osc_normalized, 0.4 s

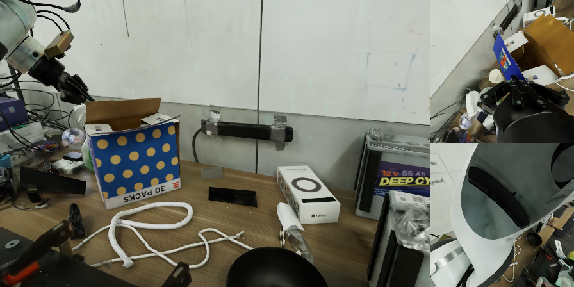R 524 412 292, 58 -35 -74, -75 -58 -31, 0. Camera 5 -261 448, 83 42 -36, 45 -89 -3

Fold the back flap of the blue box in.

[-0.056, -0.101, -0.107, 0.002, -0.003, 0.000, 1.00]
